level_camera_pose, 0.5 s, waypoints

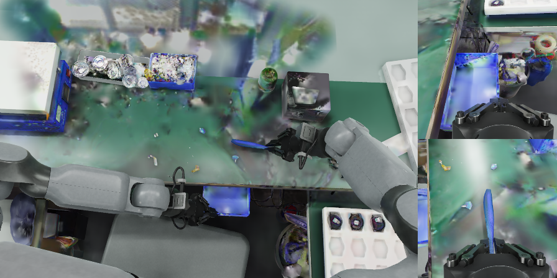R 176 1147 339, -48 86 18, 24 -7 97, 11. L 29 1236 152, 64 77 -3, -4 0 -100, 2. Camera 1184, 0 95 30, 100 0 0
R544787335452586518524493597011 L507809288564577497496500400002

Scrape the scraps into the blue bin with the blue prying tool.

R538788337450586508503492600000 L507809288564577497496500400000
